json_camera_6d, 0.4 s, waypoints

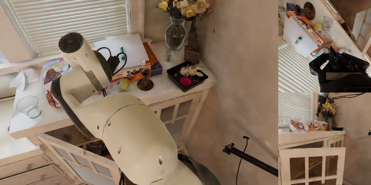R -201 -64 815, -4 21 98, -44 87 -21, 9. Camera 754, -1 -65 -76
{"arm": {"position": [-0.201, -0.064, 0.815], "rotation": [0.895, 0.443, -0.058, -0.445, 0.871, -0.208], "gripper": 0.009}}

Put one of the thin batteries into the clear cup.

{"arm": {"position": [-0.367, -0.026, 0.772], "rotation": [0.597, 0.802, -0.028, -0.758, 0.552, -0.347], "gripper": 0.000}}
